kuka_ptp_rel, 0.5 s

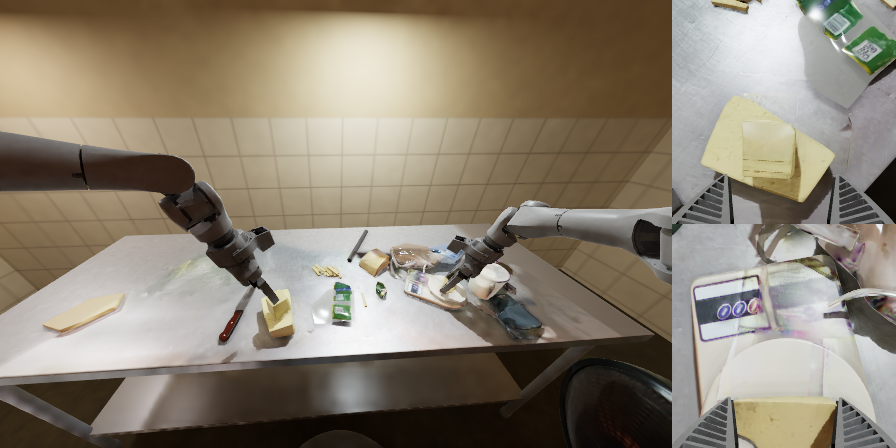R joints 39 -64 -114 -66 46 -26 52, 588 -439 61, 19 24 -95, 77 -64 0, 73. L joints -82 66 139 -122 -107 58 9, 460 220 181, 19 -18 -96, -68 -73 0, 74. Base. Camera 48 24 658, 86 -3 -50, -3 -100 0

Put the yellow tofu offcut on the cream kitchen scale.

R: PTP_REL {A1 -0.09, A2 0.10, A3 0.02, A4 0.12, A5 0.03, A6 0.07, A7 0.00}
R: GRIP(90.2)
L: GRIP(74.6)
